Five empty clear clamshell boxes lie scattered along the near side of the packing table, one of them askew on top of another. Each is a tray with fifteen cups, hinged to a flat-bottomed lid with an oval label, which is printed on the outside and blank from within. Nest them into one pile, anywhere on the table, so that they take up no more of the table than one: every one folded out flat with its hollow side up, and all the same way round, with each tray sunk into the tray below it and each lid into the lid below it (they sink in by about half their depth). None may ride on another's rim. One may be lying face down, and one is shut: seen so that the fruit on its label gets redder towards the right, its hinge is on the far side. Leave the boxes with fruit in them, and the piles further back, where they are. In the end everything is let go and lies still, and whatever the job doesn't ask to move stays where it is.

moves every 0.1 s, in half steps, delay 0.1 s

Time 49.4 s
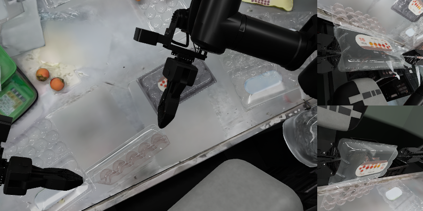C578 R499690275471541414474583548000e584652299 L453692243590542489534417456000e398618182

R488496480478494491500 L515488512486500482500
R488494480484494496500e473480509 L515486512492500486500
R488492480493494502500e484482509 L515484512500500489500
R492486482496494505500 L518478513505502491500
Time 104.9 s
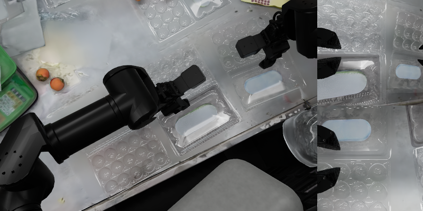C578 R582749341500600500462500593037e619622293 L520739306539589524551500414016e437647246

R500516504 L509520504
R499516502 L504522500
R499516502 L501522498
R499516502 L499522497
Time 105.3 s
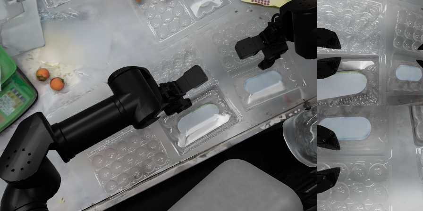C578 R582752341500600500462500593037e618624294 L521742307539589524551501414016e439649246

R499508504500502500462 L499514497500502500523
R499502502500502500462 L499508497500500500523
R499500504500500500472 L501504498500500500520
R501500503500500500483 L501502498498500499508
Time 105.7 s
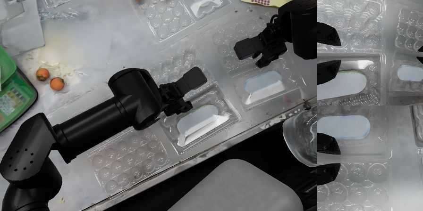C578 R582753341500600500463500593017e617625295 L521744307539589524551501414033e440650246

R501500503500500500483
R501500503500500500483
R499500502
R499502502
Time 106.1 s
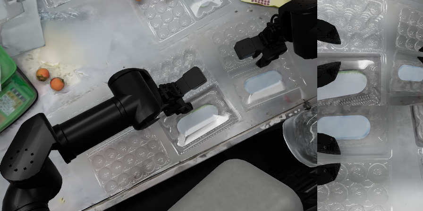C578 R582753342500600500463500593017e617624295 L521745307540589523551500414037e440650246

R499492502 L501490498
R500480500 L500482500
R500472500 L499476502
R500474500 L497474503
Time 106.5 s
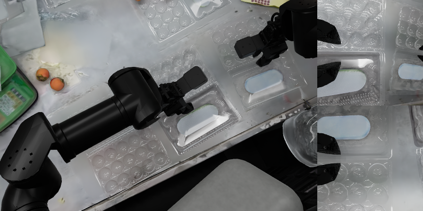C578 R582751342500600500462500593017e618624294 L522743306540589523551499414037e439649246

R500474500 L497474501
R500474500 L499474504
R500474500 L499474504
R500474500 L499474504e496500499
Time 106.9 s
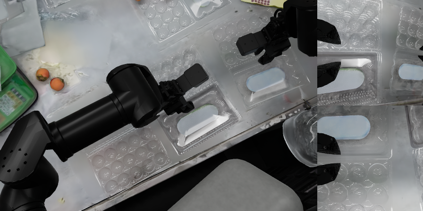C578 R582746342500600500462500593017e620621293 L522738307540589523551499414037e438647247

R500474500 L497474501e496500499
R500474500 L500474500
R500474500 L500476500502500501505
R500474500 L499474504502500501505
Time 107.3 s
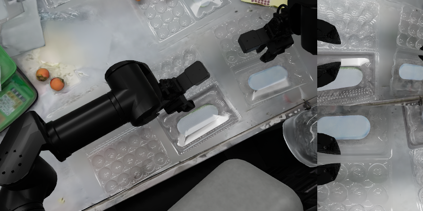C578 R582741342500600500462500593017e622619291 L522733307540589523551500414038e438647247

R500484500 L499484502
R501494498 L497492503
hold
hold
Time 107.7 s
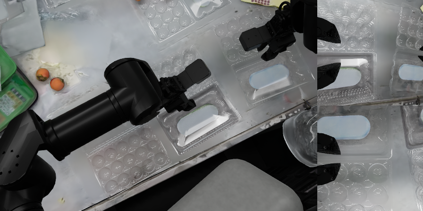C578 R582738342500600500462500593017e624618290 L522731307539589523551500414042e437646247

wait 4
L499500502499498497500e497504497
L495496509498494489500e483516483
L481494521499488476500e464534460
L456492530500480466500e443548436
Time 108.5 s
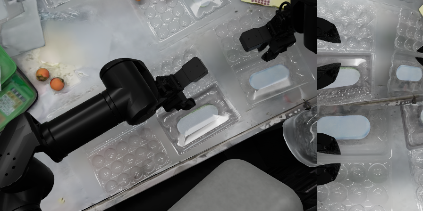C578 R582738342500600500462500593017e624618290 L521730308544587524552497415042e435648244

L423492535502476462500e433556412
L381494532504472463500e426556390
L336500519508472469500e424550368
L295508494510474478500e426536352
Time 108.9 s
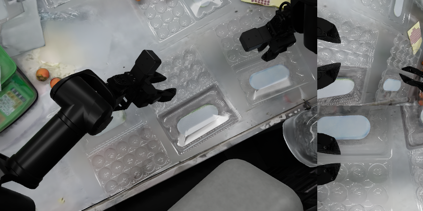C578 R582738342500600500462500593017e624618290 L503727315560572534562484423042e422657226

L265514459512480490500e430514341
L249516423511486504500e440490338
L249514389506496517500e450466346
L269502365501506526500e459444360
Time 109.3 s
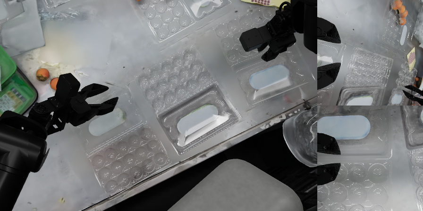C578 R582738342500600500462500593017e624618290 L457729304559566546569488428042e409658196

L294492351495514535500e467428380
L326484350490520537500e475418403
L360478363485524535500e482418429
L390476383482524530500e489428451
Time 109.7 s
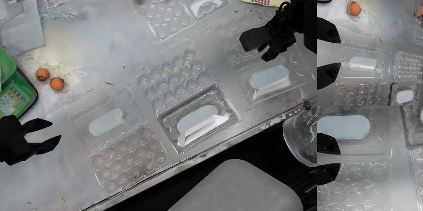C578 R582738342500600500462500593017e624618290 L419727275548580536561499421042e402645173

L423476415485520522500e492444469
L455484449491512514500e496464481
L483494478497504507500e499486491
L498502493
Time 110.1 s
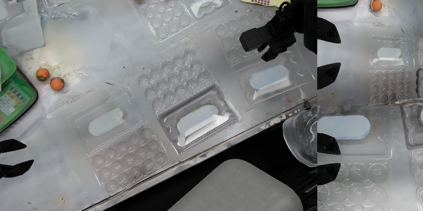C578 R582738342500600500462500593017e624618290 L405723260539589523551500414042e401635167

L501502498
hold
hold
hold
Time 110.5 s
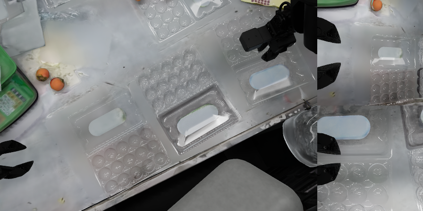C578 R582738342500600500462500593017e623618291 L405723260539589523551500414042e401635167

hold
R478496500501500503490e494498504
R427482496502498505490e474490518
R361466483503494508490e446482535
R314452459503490508490e425476544
R308450426502486505490e410474545
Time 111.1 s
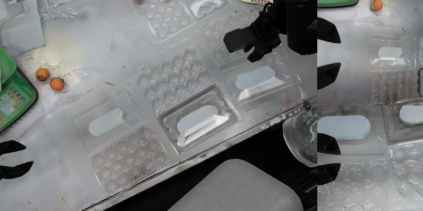C578 R565734339498600501462498593017e617616295 L405723260539589523551500414042e401635167

R330456396497480501490e406474539
R371464384497480497490e411476530
R414472401498482495490e428482522
R450480434500486496490e453490512
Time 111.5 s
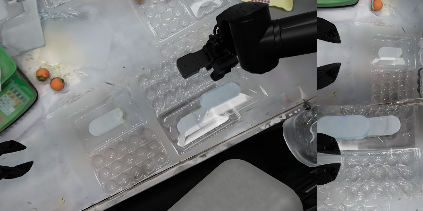C578 R536726319499600499453500588017e600611302 L405723260539589523551500414042e401635167

R479490477501494498490e479496505
R491498495
hold
hold
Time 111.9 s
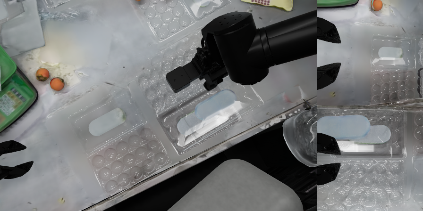C578 R532724314500600499449501586017e595610303 L405723260539589523551500414042e401635167

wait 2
R491508496
R485514490
R483518487
R483520489
R485520490
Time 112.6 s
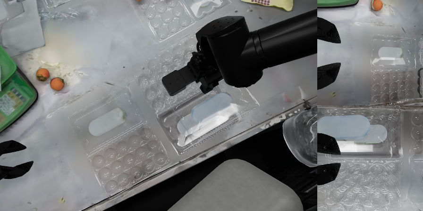C578 R529727312500600499449501586017e592612304 L405723260539589523551500414042e401635167

R485520490
R483518489
R483518489
R483518489
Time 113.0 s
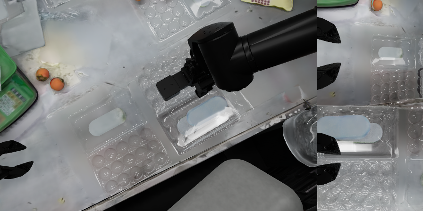C578 R526731310500600499449501586017e588615305 L405723260539589523551500414042e401635167

R485520490
R485520490
R485520490
R486520491500502500490
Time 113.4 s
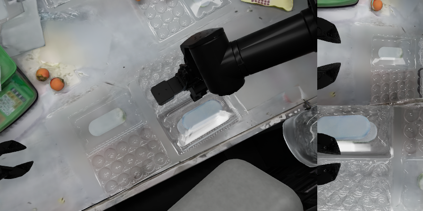C578 R522734308500600499449501586017e584618305 L405723260539589523551500414042e401635167

R488520491
R493520495
R498520499
R500520500
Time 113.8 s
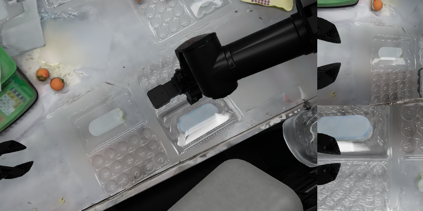C578 R520738306500600499450501586017e581621306 L405723260539589523551500414042e401635167

R500520500
R503512499501500498522
R502506501501500498522
R502502501500500500519
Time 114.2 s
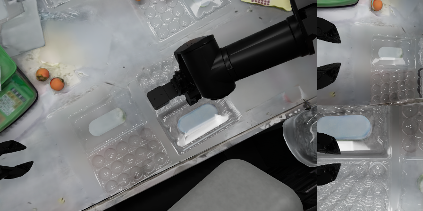C578 R520741306500600499450501586024e581623306 L405723260539589523551500414042e401635167

R502502501500500500508
hold
hold
hold
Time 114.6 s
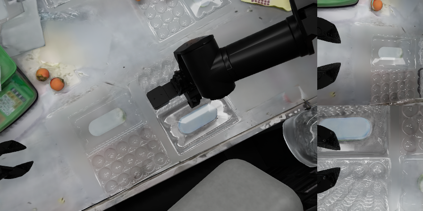C578 R520741306500600500450501586037e580623306 L405723260539589523551500414042e401635167

hold
R500488500
R500478500
R499470502
R497468503
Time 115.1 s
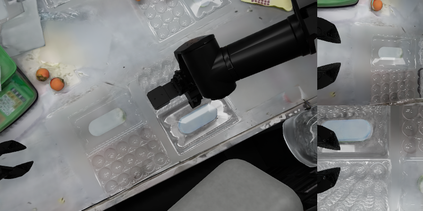C578 R521739306501600499450501586037e581622306 L405723260539589523551500414042e401635167

R497468501
R497468501
R497468501
R497468503
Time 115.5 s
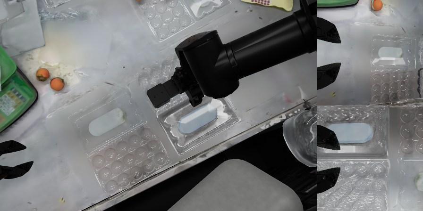C578 R521733306501600499450501586037e582618306 L405723260539589523551500414042e401635167

R497468503
R497468503
R497478501
R497490501
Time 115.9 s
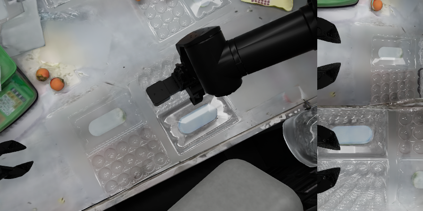C578 R521728306501600499450501586037e583615305 L405723260539589523551500414042e401635167

hold
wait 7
R488504498e493508502
R453514488500494504500e471530504
R405528468501488509500e444562502
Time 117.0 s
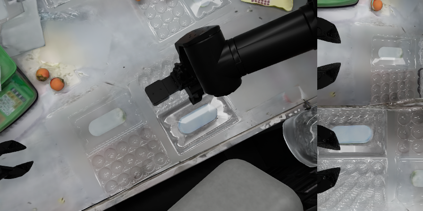C578 R518728306500600500449500586037e581617305 L405723260539589523551500414042e401635167

R365538440497488514500e420594495
R336542409491492518500e408618482
R331538388487498523500e408628465
R340528375481504523500e418626452
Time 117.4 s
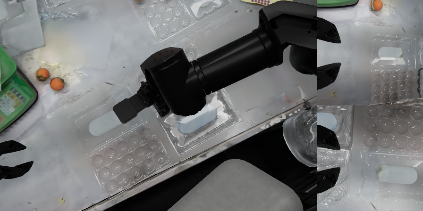C578 R491734295490599499444495582037e567634303 L405723260539589523551500414042e401635167

R365518382478510519500e432614442
R400512404479512516500e450588447
R443508437486510510500e473554464
R478504474492506503500e489524483
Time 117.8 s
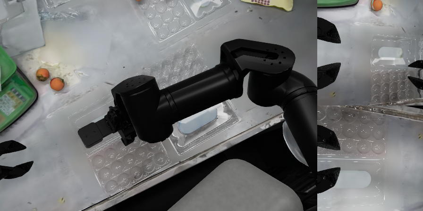C578 R467737274477597487448499586037e554653294 L405723260539589523551500414042e401635167

R493502495
hold
hold
hold
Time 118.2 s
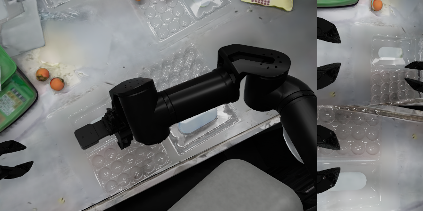C578 R465737273476596486450500587037e553656292 L405723260539589523551500414042e401635167

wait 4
R501512498
R501524498
R503530497501500496500
R503530497
R501530498
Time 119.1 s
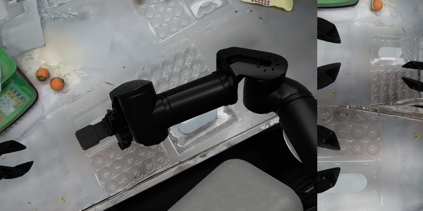C578 R465741272477596486450501587037e553657291 L405723260539589523551500414042e401635167

R504532500
R504530500
R503528499e493500497
R503526499e493498497
